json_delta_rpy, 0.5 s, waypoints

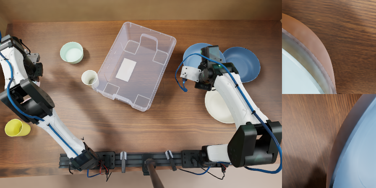R 337 -245 120, 28 -10 -95, 92 -27 30, 3. L 372 522 79, -9 15 -98, 16 -97 -16, 6. Camera 28 29 898, 30 0 -95, -2 -100 0

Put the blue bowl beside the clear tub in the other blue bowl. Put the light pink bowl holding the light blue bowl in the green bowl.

{"right": {"position": {"x": 65.8, "y": -96.2, "z": 24.7}, "rotation": {"roll": -0.8, "pitch": -1.7, "yaw": -38.5}, "grip": 0.00}, "left": {"position": {"x": 99.0, "y": -133.6, "z": 69.2}, "rotation": {"roll": 4.7, "pitch": -4.9, "yaw": -35.1}, "grip": 0.00}}
